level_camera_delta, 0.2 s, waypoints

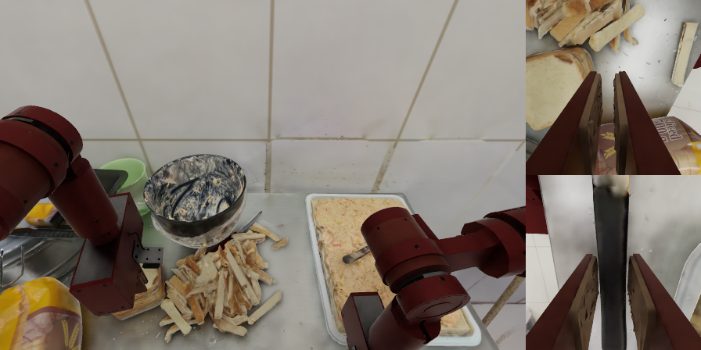R 158 523 96, 0 100 -1, -4 1 100, 16. L -203 407 191, -2 100 0, 25 0 -97, 6. Base. Camera 570, 0 66 75, 100 0 0

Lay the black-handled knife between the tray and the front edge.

R544499501500501500484 L509524473498499506534 B500500500
